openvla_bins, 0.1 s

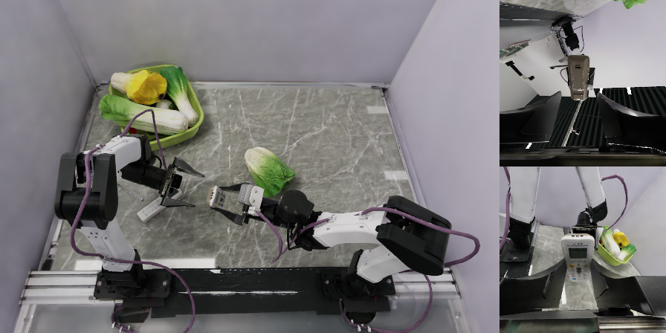R -79 79 820, -97 -26 -2, 25 -95 17, 49. L -142 62 856, 94 33 11, 30 -94 18, 77. Camera 969, 3 -51 -86

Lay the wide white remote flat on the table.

128 128 128 128 128 128 112 128 128 128 128 128 127 229
